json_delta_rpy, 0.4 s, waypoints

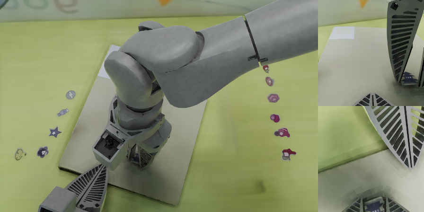R 383 76 35, 4 6 -100, 64 77 7, 24. L 362 147 28, 83 -37 -42, -41 -91 0, 0. Camera 34 55 817, 51 -3 -86, -6 -100 0

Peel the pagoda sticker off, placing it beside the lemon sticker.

{"right": {"position": {"x": 1.0, "y": -0.2, "z": 12.2}, "rotation": {"roll": 0.0, "pitch": 0.0, "yaw": -0.2}, "grip": 0.16}, "left": {"position": {"x": 0.0, "y": -0.2, "z": 0.0}}}
